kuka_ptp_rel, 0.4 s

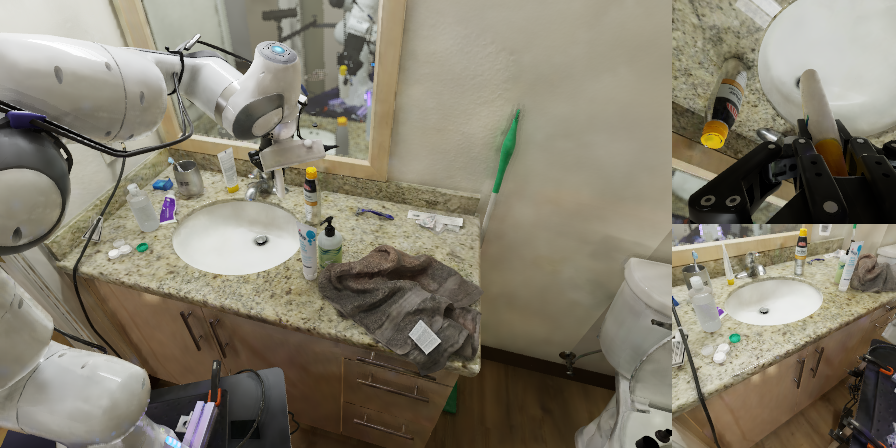R joints -22 -2 -18 -118 20 126 -64, 491 -341 274, 34 7 -94, -21 98 0, 23. Camera -297 -337 790, 73 -14 -67, -19 -98 0

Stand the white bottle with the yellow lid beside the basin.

PTP_REL {A1 -1.66, A2 -10.97, A3 4.25, A4 -19.31, A5 -2.92, A6 11.31, A7 10.34}
GRIP(0.0)
